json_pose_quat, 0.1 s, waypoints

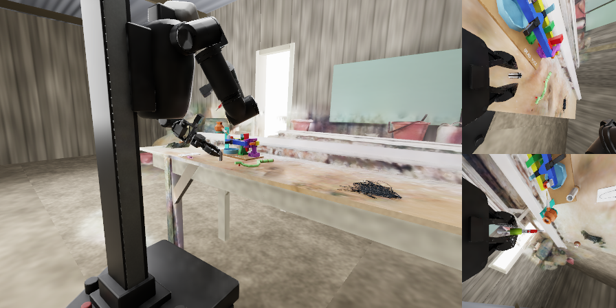R 502 78 328, 75 51 -43, -3 68 74, 19. L 322 -29 34, 35 -79 -50, -91 -41 0, 39. Camera -577 -840 258, 76 62 -18, 63 -77 0
{"right": {"position": [0.502, 0.078, 0.328], "rotation": [0.381, 0.151, 0.832, 0.373], "gripper": 0.019}, "left": {"position": [0.322, -0.029, 0.034], "rotation": [0.272, 0.727, -0.470, 0.420], "gripper": 0.039}}

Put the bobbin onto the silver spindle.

{"right": {"position": [0.502, 0.077, 0.329], "rotation": [0.382, 0.152, 0.831, 0.375], "gripper": 0.005}, "left": {"position": [0.324, -0.031, 0.032], "rotation": [0.270, 0.728, -0.470, 0.421], "gripper": 0.041}}
